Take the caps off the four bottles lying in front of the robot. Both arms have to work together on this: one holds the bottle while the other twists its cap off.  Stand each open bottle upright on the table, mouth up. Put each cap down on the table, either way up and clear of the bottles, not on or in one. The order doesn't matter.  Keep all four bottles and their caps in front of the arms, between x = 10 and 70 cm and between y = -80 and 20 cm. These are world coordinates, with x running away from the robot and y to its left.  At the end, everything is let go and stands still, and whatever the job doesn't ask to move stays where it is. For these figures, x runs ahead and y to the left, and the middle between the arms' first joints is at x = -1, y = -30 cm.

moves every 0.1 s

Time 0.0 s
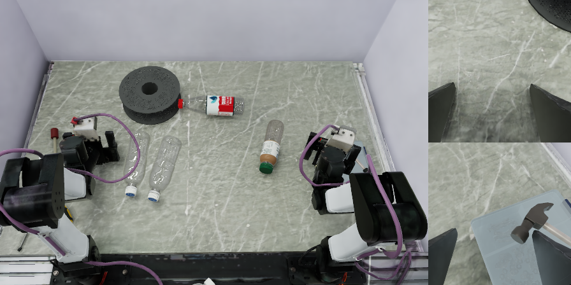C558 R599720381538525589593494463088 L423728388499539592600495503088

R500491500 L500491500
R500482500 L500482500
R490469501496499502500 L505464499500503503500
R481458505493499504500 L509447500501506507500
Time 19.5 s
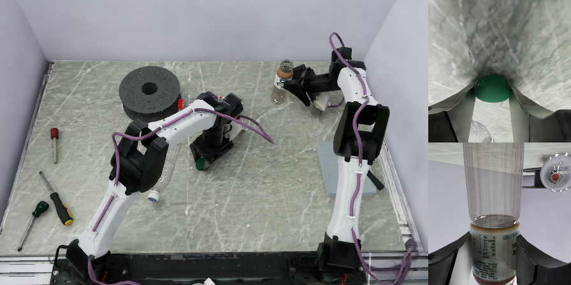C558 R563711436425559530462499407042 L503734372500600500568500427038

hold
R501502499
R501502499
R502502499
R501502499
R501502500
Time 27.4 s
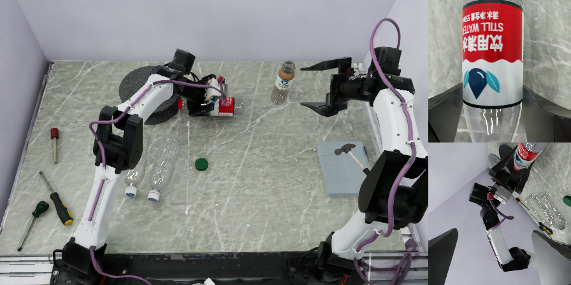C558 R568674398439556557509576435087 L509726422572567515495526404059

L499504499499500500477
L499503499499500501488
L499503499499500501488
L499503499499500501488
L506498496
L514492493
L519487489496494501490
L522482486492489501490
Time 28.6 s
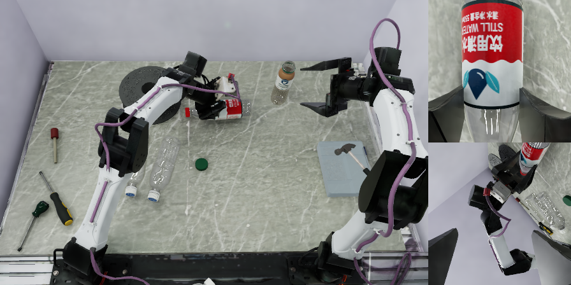C558 R568674398439556556509576435087 L515726417568571517513511402054

R495499495505498496500 L502470481485472499490
R493497493508497494500 L501468483487471498490
R488494489513496491500 L501466483488471498490
R486487486518495488500 L501465485490471497490
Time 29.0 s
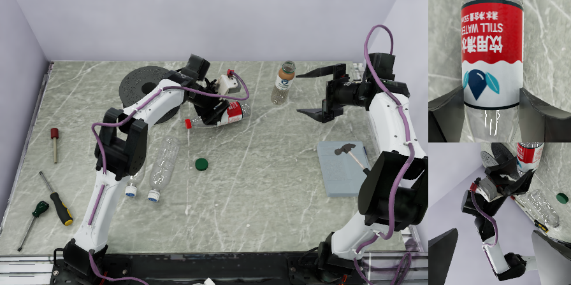C558 R565678395438557554512575435087 L514725411563575520537495407054

R485482485522495486500 L503463488491470496490
R486480486524495485500 L503462488492470496490
R487483488523496484500 L504461489493470495490
R488486489522497484500 L504460490494470494490
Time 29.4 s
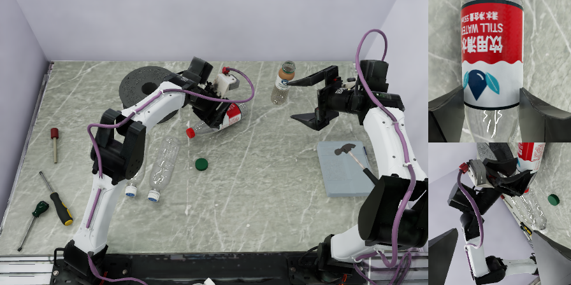C558 R559675388440555558524582447087 L514723405556579525559483421054

R487487489522497483495 L505459490495470493490
R487488488522497483495 L505458491496470493490
R487489488522498483493 L506457491497469492490
R488490489522498483500 L507457492497469492490
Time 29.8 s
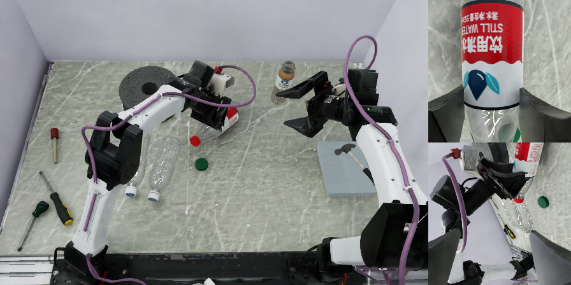C558 R553675381442554561537584461081 L513721400550581530577474442054

R489491490522498483495 L507457492498469491490
R489492491522499484500 L507458493498469491490
R489493491522499484500 L505460492498469490490
R489494490522500484500 L505459492499469490490
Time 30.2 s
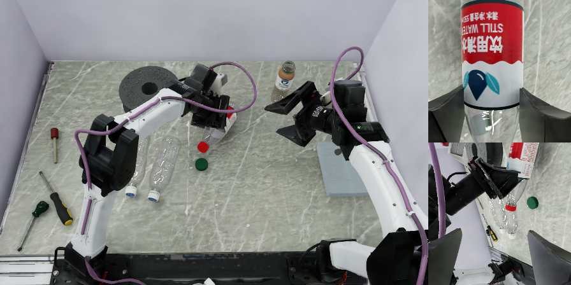C558 R547677374445554564550583474078 L514718395544583535588467467054

R489493491522500484500 L505460492499469489490
R490493492522500484500 L505459493500468489490
R491493494522501484500 L506460493501468489490
R491494495522501484500 L505460494501468489490
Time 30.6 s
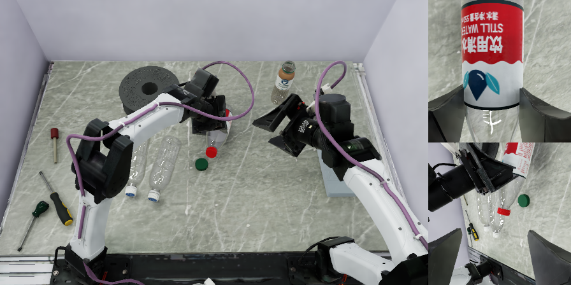C558 R540679367448552567562577488078 L514715391538584539592461494054

R491495495522502484500 L505461494502468488490
R492496495522502484500 L504462494502468488490
R493496496521503485500 L502463494502467488490
R494495497521504485500 L502463495503467487490
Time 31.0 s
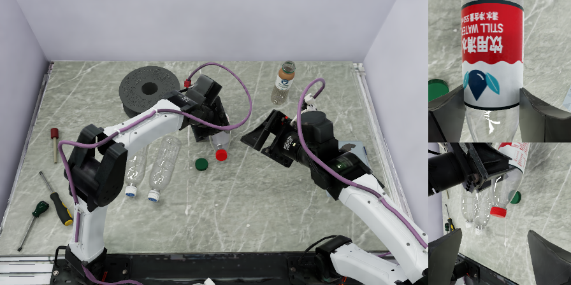C558 R534683360451552570573568502078 L515712386532584544587456521054

R494495498521504486500 L502464495503467487490
R494495498522504486500 L501465495504467487490
R494495499521505486500 L501465497505469487490
R493495500521505486500 L500467498505470488490
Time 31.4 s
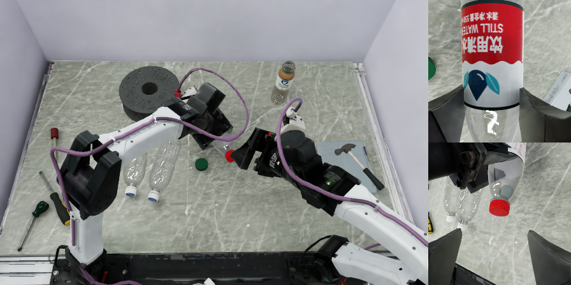C558 R529687354454550573582555514078 L515709382526583549575451544054

R493494508520506488500 L499468501506475489490
R494496515518507490500 L498470504506480491490
R498494519515508494500 L497473504507485493490
R499492522512507497500 L497474505507490495490
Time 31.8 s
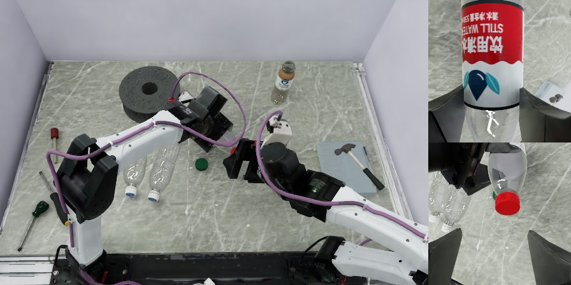C558 R526691353459548578588543520078 L515708382523583552564447556054

R500488522511506501500 L498475503507493497490
R499487522510506502500 L499474504508495497490
R499489521508505502500 L499474504508496497490
R500489520507506502500 L499476503507497498490
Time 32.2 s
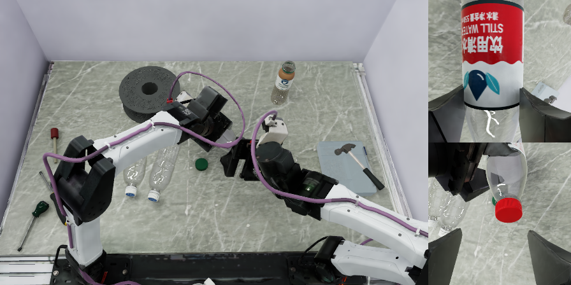C558 R524692356460547579589541521078 L515704382522580555561445556054

R501489521507506503500 L499484503505498498490
R500488520507505503500 L500494503503499500490
R500486518507505503500 L501502502
R500486515507504503500 L501504501
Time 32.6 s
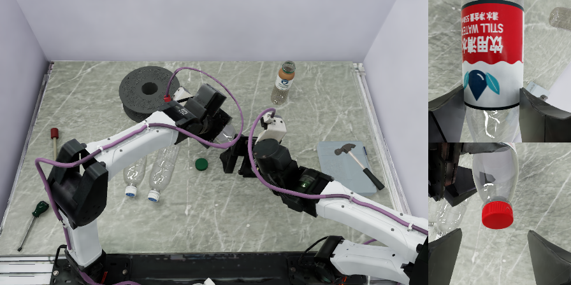C558 R524693358461547580589541519078 L514700383522578559560441555054

R500485512507503503500 L501505500
R501484512507503503500 L501505500
R501485511506504503500 L501505500
R501486510506504503500 L500505499
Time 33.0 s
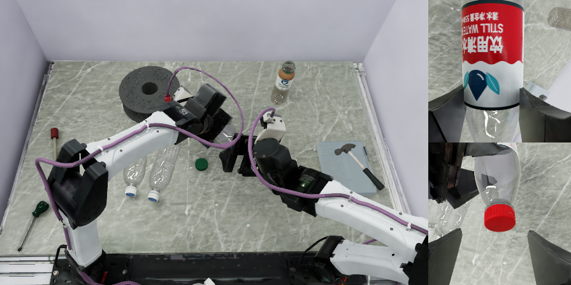C558 R524692359461545580589541520078 L515700383522577559560441555054

R501487509505503503500 L500505499
R502489508504503502500 L500505499
R503492506503503501500 L500505499
R502495503 L500504499
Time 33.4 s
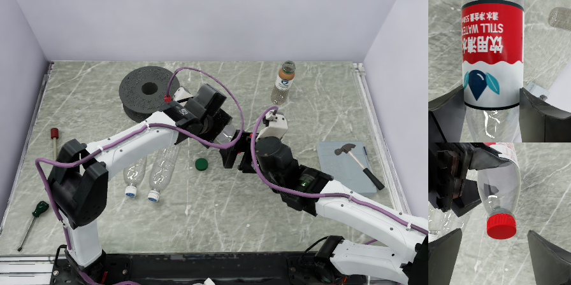C558 R524690361462541583589542519078 L515700383522578559560441555054

R501496501 L500504499
R500497500 L501503500
R499498499
R499498499
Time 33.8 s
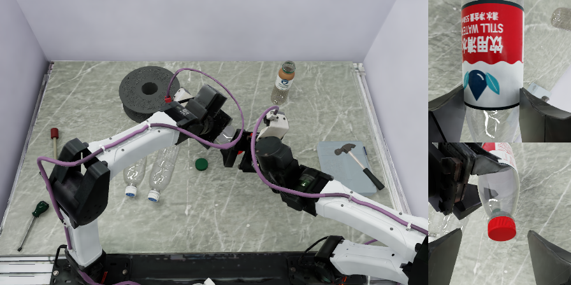C558 R525690362463541584589542519078 L515701383521578559560442555054

R499498499
R499498499
R498498499
R499498499 L500498500
R499498499
R500498500
R499498500
R499498500
R501505502500499501494
R504513505500499501494
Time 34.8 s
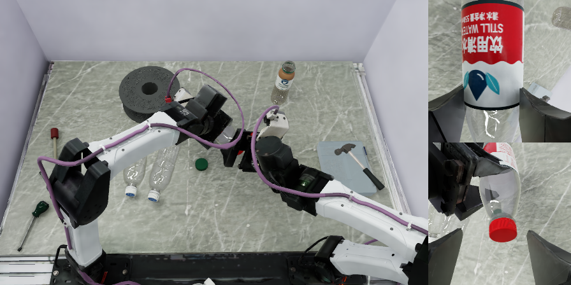C558 R524689362463540584589542519074 L515701383522578558560442555054

R503513504500499500482
R503514502499499500485
R501514498499498499475
R500514497498498499485
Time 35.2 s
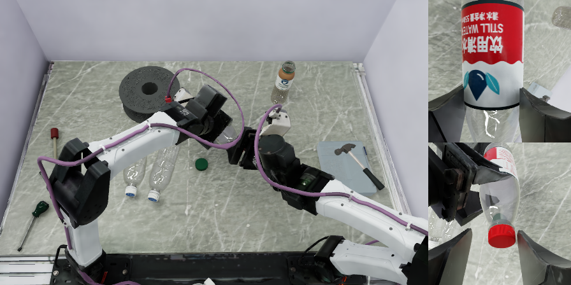C558 R525689363463538585588543519049 L515701383522578558561442555054

R501515497498498498462
R501515497498498498471
R500512497498498499479 L501498500
R499510496498498499486 L502497500
